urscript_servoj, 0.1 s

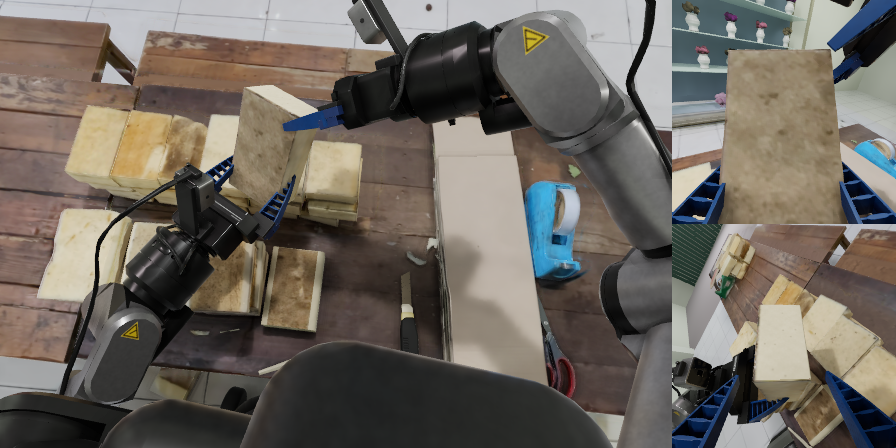R joints -81 -38 48 -74 67 -66 93, 427 109 369, -8 81 -58, 64 -40 -65, 83. L joints 25 24 -3 -137 -116 -19 -59, 381 170 292, 91 -41 -6, -39 -90 17, 81. Camera 137 16 883, 30 6 -95, 21 -98 0
servoj([-1.4173, -0.6649, 0.8415, -1.2832, 1.1680, -1.1501, 1.6318]) # right
rq_move(46) # right
servoj([0.4344, 0.4267, -0.0437, -2.3943, -2.0186, -0.3347, -1.0227]) # left
rq_move(51) # left

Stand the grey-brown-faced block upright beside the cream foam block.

servoj([-1.4124, -0.6473, 0.8526, -1.2832, 1.1805, -1.1316, 1.6338]) # right
rq_move(56) # right
rq_move(153) # left
